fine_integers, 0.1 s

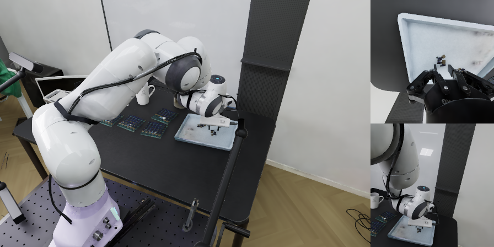R 676 -184 31, 25 5 -97, -19 98 0, 41. Camera -285 -437 862, 71 31 -63, 39 -92 -1
67625,-18432,3140,-2803,28755,401,4100

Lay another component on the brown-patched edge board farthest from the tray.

67679,-18400,1657,-2779,28754,377,4119
